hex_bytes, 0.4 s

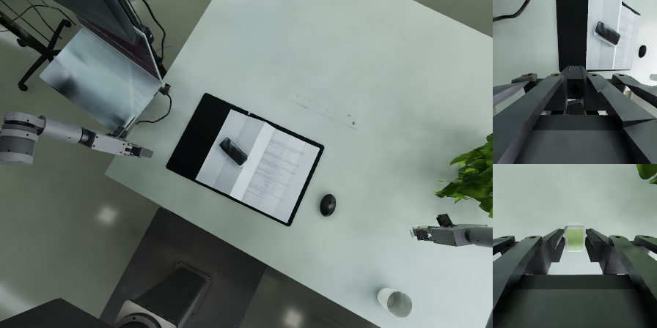R 559 970 -35, -1 100 2, 99 0 15, 30. L -310 912 205, 48 88 -1, 81 -45 -38, 0. Camera 1084, 0 98 18, 100 0 0

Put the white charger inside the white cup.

3A358761B7F57FDA6BFFF800800800800800800FFF
